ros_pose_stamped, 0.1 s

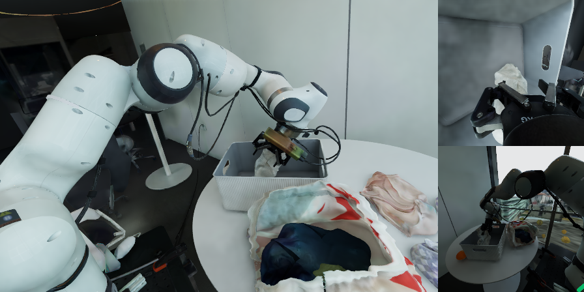R 633 246 124, -34 51 -79, -43 66 61, 87. Camera 188 -392 556, 36 85 -40, 87 -46 -20
pose: {position: {x: 0.6334, y: 0.2456, z: 0.1239}, orientation: {x: 0.271, y: -0.907, z: -0.308, w: 0.093}}
gripper: {position: 0.0873}

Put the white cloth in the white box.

pose: {position: {x: 0.6340, y: 0.2441, z: 0.1267}, orientation: {x: 0.265, y: -0.908, z: -0.312, w: 0.092}}
gripper: {position: 0.0880}
